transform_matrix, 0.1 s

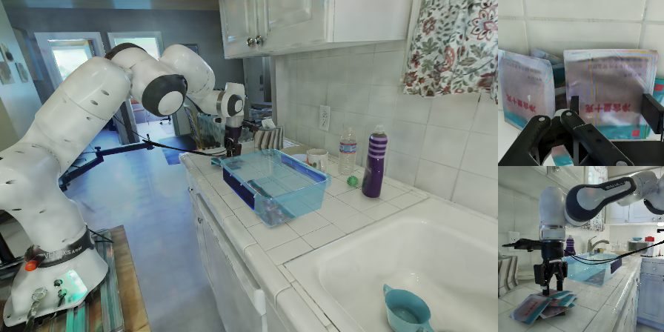R 638 274 32, -11 11 -99, -9 -99 -10, 64. Camera 156 -695 438, 47 79 -38, 84 -53 -7
matrix: 0.991 -0.085 -0.105 0.638 -0.074 -0.992 0.107 0.274 -0.114 -0.098 -0.989 0.032; gripper: 0.064

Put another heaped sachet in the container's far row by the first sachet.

matrix: 0.990 -0.087 -0.109 0.638 -0.075 -0.991 0.114 0.275 -0.118 -0.105 -0.987 0.037; gripper: 0.056
